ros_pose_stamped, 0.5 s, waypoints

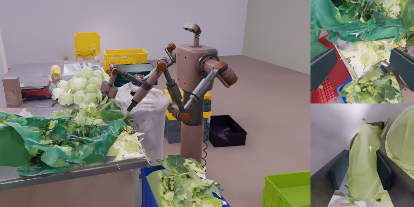R 607 -392 73, 27 -30 -91, 62 -67 41, 37. L 579 366 290, 48 -34 -81, -59 -81 -1, 77. Camera 942 1740 825, -32 -88 -34, -94 34 0
right_pose: {position: {x: 0.6069, y: -0.3916, z: 0.0735}, orientation: {x: 0.910, y: 0.358, z: 0.072, w: 0.195}}
right_gripper: {position: 0.0369}
left_pose: {position: {x: 0.5787, y: 0.3657, z: 0.2899}, orientation: {x: 0.906, y: -0.294, z: 0.292, w: 0.091}}
left_gripper: {position: 0.0768}

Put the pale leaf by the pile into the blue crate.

right_pose: {position: {x: 0.5726, y: -0.2820, z: 0.1895}, orientation: {x: 0.952, y: 0.139, z: 0.225, w: 0.153}}
right_gripper: {position: 0.0348}
left_gripper: {position: 0.0775}
